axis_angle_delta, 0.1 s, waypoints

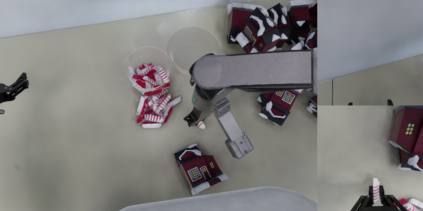R 336 -108 36, 0 0 -100, -37 93 0, 11. L 467 318 186, 80 -23 -56, -28 -96 -1, 70. Camera 112 36 855, 32 -6 -94, -17 -98 0

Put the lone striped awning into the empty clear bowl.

right position: 0.8 -0.2 0.9; rotation: -0.13 0.11 0.99 0.3; gripper: 0.4
